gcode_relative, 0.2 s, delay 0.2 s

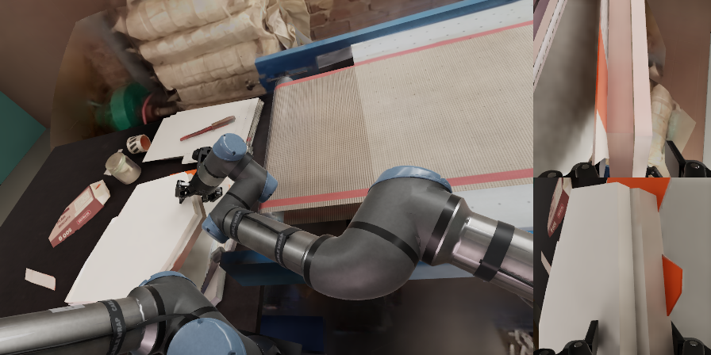R 404 661 210, -16 76 -63, 33 -56 -76, 59. L 104 657 210, 84 53 -10, -3 24 97, 55. Camera -7 5 899, 53 44 -73, 26 -90 -35

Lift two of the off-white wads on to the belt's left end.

T1 G91 G1 X-0.7 Y0.0 Z-0.2 A0.7 B-2.0 C0.3 S18.3
T2 G91 G1 X0.6 Y-1.4 Z-11.9 A1.0 B-2.2 C0.5 S56.1
